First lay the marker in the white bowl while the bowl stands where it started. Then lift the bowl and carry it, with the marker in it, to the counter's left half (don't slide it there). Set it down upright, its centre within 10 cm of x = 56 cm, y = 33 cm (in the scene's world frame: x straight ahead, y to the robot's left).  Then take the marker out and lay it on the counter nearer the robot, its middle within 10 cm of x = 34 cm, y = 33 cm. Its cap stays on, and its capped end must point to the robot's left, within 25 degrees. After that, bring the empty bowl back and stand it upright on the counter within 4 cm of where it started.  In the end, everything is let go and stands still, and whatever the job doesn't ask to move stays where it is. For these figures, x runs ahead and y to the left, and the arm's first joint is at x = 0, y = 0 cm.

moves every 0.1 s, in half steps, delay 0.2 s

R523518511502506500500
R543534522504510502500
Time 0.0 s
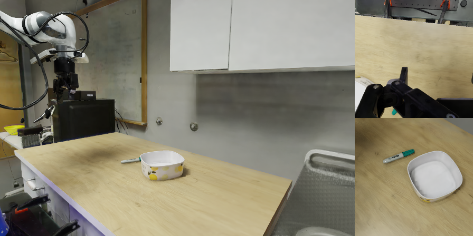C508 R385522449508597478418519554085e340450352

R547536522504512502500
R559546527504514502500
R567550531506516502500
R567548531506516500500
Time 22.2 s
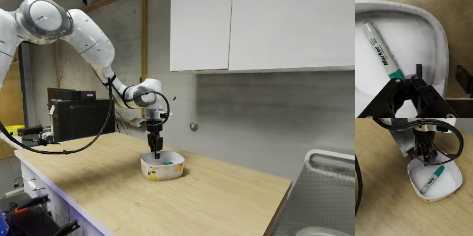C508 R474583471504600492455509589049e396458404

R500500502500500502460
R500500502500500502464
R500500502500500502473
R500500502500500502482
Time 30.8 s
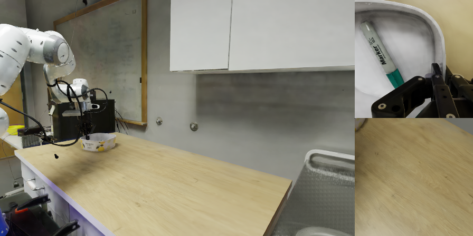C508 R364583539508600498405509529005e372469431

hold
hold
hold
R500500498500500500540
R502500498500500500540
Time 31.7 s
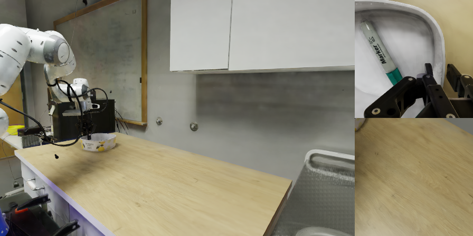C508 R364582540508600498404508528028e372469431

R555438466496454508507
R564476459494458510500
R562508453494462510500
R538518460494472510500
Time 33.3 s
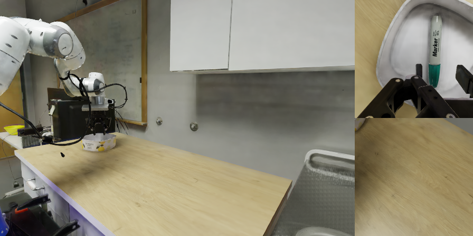C508 R385574535502600500401502487048e381464423

R491496486500496506500
R491496488500496506500
R491496488500496506500
R493496488
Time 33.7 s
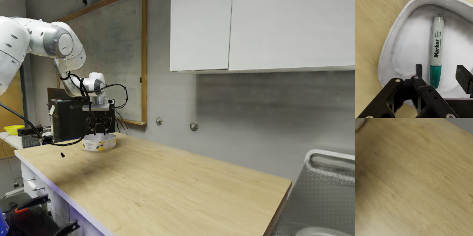C508 R385574534502600499401502486048e381464423

R498496490
R500498494
hold
hold
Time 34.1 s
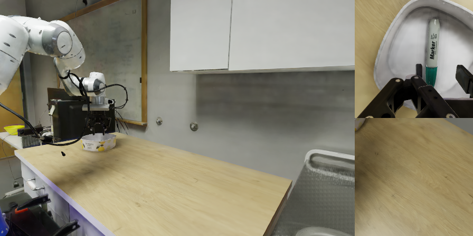C508 R384574533500600500401499484048e381463422

hold
hold
hold
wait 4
R500528502
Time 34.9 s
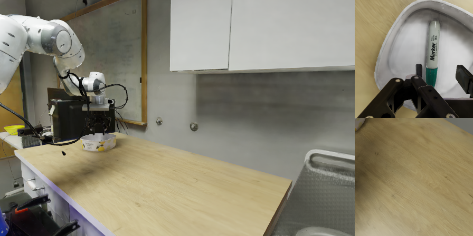C508 R384574532500600500401500484048e381463421

R500550502500498500500
R500566502
R500558504
R500552506
R502544508
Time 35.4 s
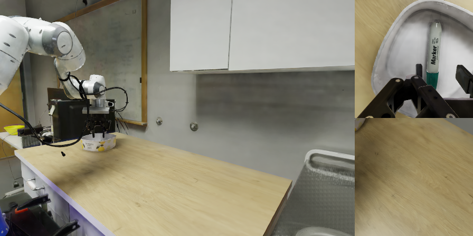C508 R384579532499600500401499484048e381464422

R502540508
R504538506500496496500
R504534506500496494500
R504532506500496494500
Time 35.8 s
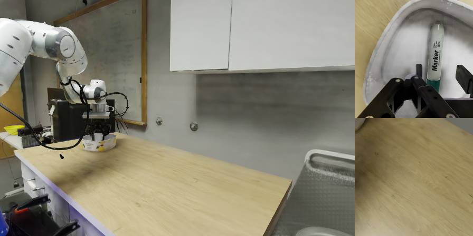C508 R384584532498600500401498484048e382466424

R504530506
R504530506
R504528506
R504522506
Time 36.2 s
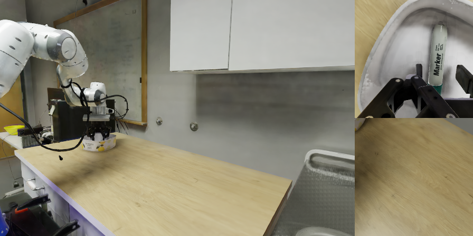C508 R384588532498600500401498483048e382467426

R504518508
R504512508
R504510508
R504510508
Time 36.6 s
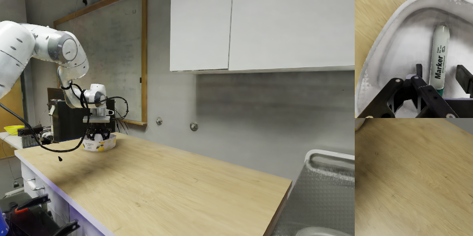C508 R384590532498600500401498483048e383468426

R504510508
R502510508
R500508506
R500504506
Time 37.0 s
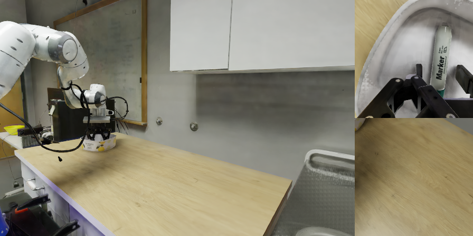C508 R385590532499600500402499481048e383468427

R500500506
R502498504
hold
hold
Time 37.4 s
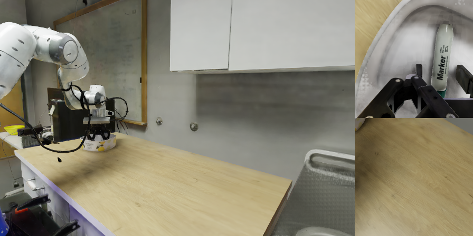C508 R385591532500600500402500482048e383469427

hold
hold
hold
R500500498500500500460
R500500498500500500460
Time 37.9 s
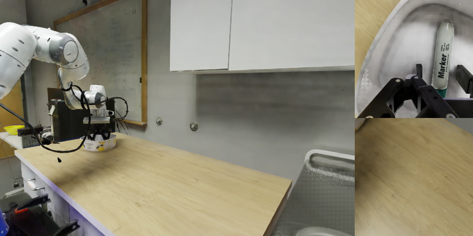C508 R385591533500600500402500483048e383469427

R500498498500500500460
R500498498500500500464
R500500496500500500473
R500500496498500500480
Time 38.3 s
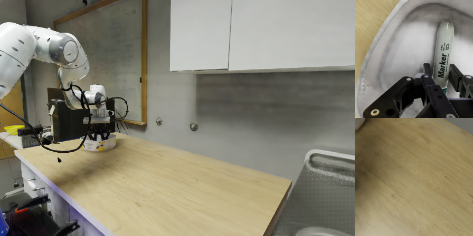C508 R385591533500600500402500483028e383469427

R500464496498496500480
R500430496498490500480
R496390492500480500490
R491358486500470502490
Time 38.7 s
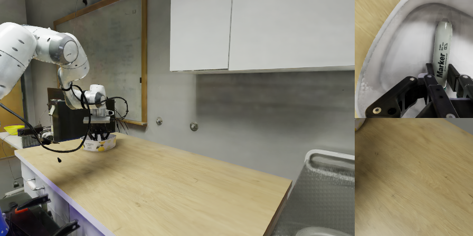C508 R385590533500600500402500482021e383468427

R470358457500466504490
R453370432498464504490
R438412411498464504490
R433450397498466504490
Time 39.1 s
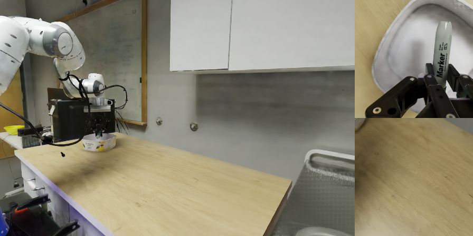C508 R384573533502600501404502471021e380463421

R435478395498470504490
R439490395498472502490
R444492400502472502490
R446492406504472502490
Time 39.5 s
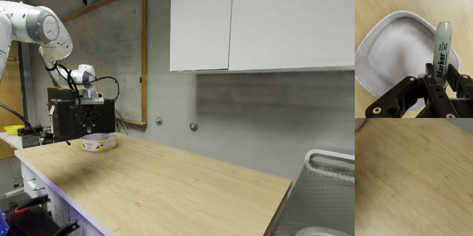C508 R374565522501600499409500458021e374455411

R446490406504472502490
R446488406504474502490
R448488410506474502490
R448498412506474502490
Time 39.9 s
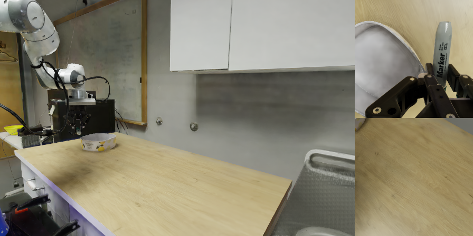C508 R364566510501600497415499447021e368450403

R450510412506472502490
R452518418506474500490
R463540434506472500490
R472560449506472500490
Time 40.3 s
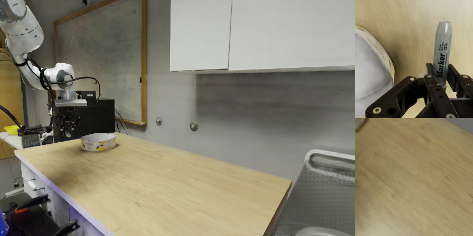C508 R356567499500600497422498437021e361447395

R478570461506474502490
R487574477504478504490
R493568488504480502490
R496560500504482502490
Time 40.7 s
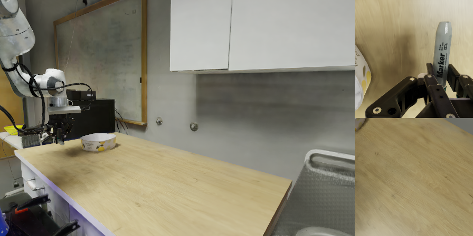C508 R351576491501600498429499429021e359446392

R496552504504484502490
R496542506504488504490
R498534506504490502490
R502526508504492502490
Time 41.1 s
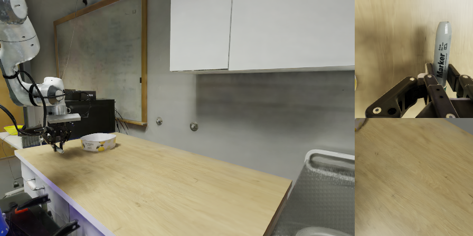C508 R350585489501600498434499424021e361447397

R502522508504494502490
R502520506
R502520506
R502520506
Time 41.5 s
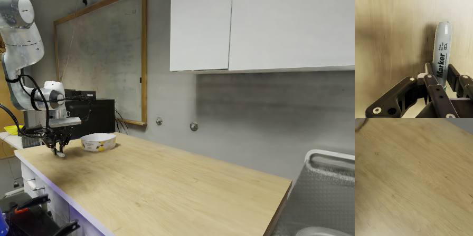C508 R350589489500600498437499422021e364449400

R500514506
R500510506
R498504506
R500500506
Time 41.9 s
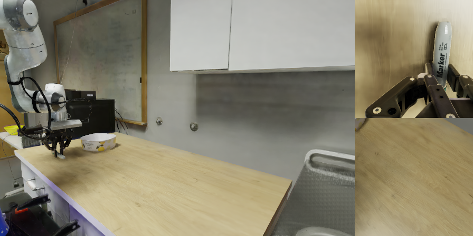C508 R350592489500600498438499422021e365449402

R500500506
R500498506
hold
hold
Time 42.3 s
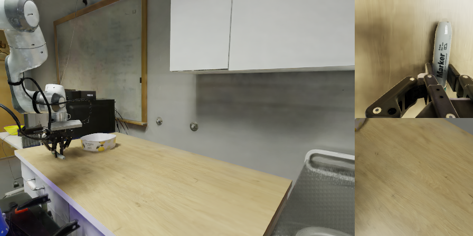C508 R350592489500600499438499422021e365450402

hold
hold
hold
hold
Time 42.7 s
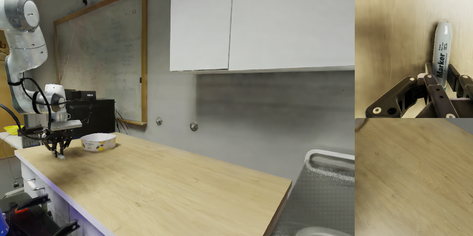C508 R350592490499600500438500422021e365450402

R502498500500500498528
R502498500500500498528
R502466502500496498528
R504434502500492498519
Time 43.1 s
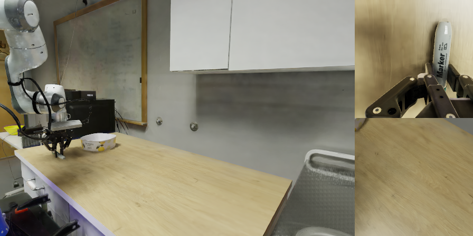C508 R350592490500600500438500422025e365449402

R521406515502484498511
R535386526502476498500
R552402538502472498500
R560424545502472498500
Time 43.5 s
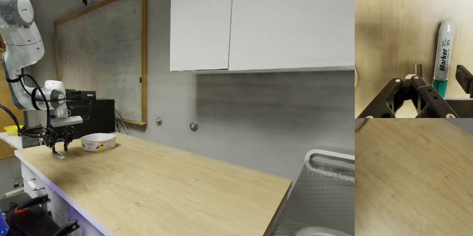C508 R352585492501600502440502420049e363448399

R556452542500476500500
R558474545498476502500
R558488549498474502500
R556496552498474502500
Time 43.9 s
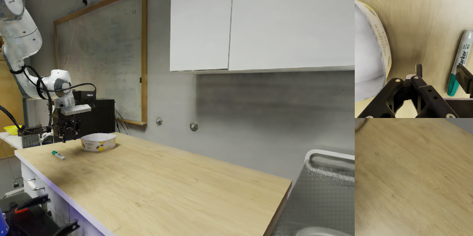C508 R361574499504600506449508414049e361447394

R538504540496480504500
R532506539496482504500
R526506535496482504500
R524504535496484502500
